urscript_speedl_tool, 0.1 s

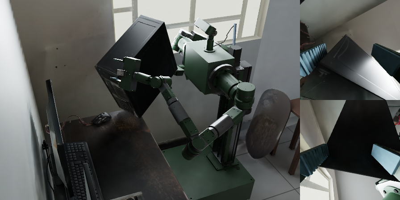R 81 1026 1877, -68 -34 -65, 66 10 -74, 86. L -177 775 1410, -71 14 69, 18 -91 37, 86. Camera 1201, 0 56 83, 100 0 0

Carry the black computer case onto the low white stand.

speedl(in_tool([-0.009, -0.016, -0.024, 0.04, 0.00, -0.03]), a=5) # right
rq_move(1) # right
speedl(in_tool([-0.016, 0.017, 0.038, -0.01, -0.03, 0.02]), a=5) # left
rq_move(0) # left
